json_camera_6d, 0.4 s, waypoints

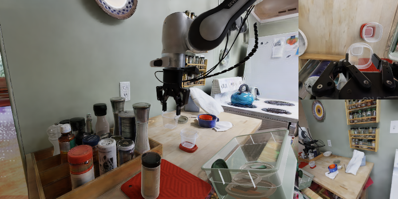R 87 47 557, -1 98 22, 72 16 -67, 63. Camera 318, 1 -98 -20
{"arm": {"position": [0.087, 0.047, 0.557], "rotation": [0.690, -0.152, 0.708, 0.724, 0.159, -0.671], "gripper": 0.063}}

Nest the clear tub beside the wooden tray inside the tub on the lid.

{"arm": {"position": [0.151, 0.044, 0.557], "rotation": [0.662, -0.147, 0.735, 0.749, 0.129, -0.650], "gripper": 0.061}}
